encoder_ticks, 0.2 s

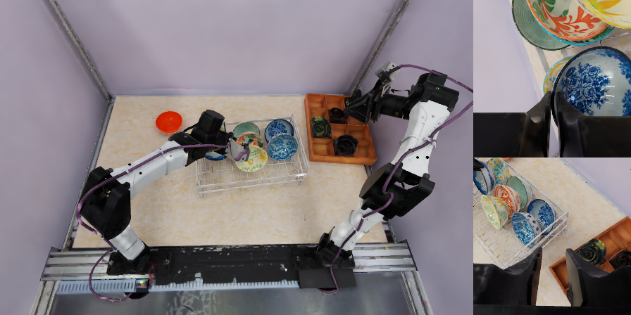R joints -32 104 117 -83 -70 -68, 383 -364 338, 59 74 -32, 78 -63 -2, 30. L joints -39 96 74 -20 1 79, 392 31 180, 56 -48 -67, -64 26 -72, 4. Camera -137 7 924, 51 -3 -86, -3 -100 2
1684,3228,3382,1101,1247,1273,30,1607,3142,2889,1824,2055,2947,4

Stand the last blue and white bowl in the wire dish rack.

1684,3228,3382,1101,1247,1273,30,1615,3164,2872,1828,2070,2950,0
